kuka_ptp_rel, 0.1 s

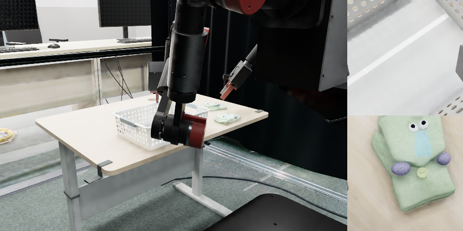R joints 129 -71 -100 -80 43 86 -32, 510 -268 71, 43 38 -82, 67 -74 0, 70. L joints -103 -94 144 -122 5 98 -20, 435 117 138, 50 -34 -79, -56 -83 0, 67. Camera -355 791 420, 71 -63 -32, -66 -75 0

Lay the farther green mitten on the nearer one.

R: PTP_REL {A1 2.28, A2 0.59, A3 -0.50, A4 3.92, A5 2.30, A6 1.10, A7 -4.65}
R: GRIP(69.3)
L: PTP_REL {A1 -0.04, A2 0.08, A3 -0.01, A4 0.09, A5 -0.66, A6 -0.75, A7 0.74}
L: GRIP(68.9)
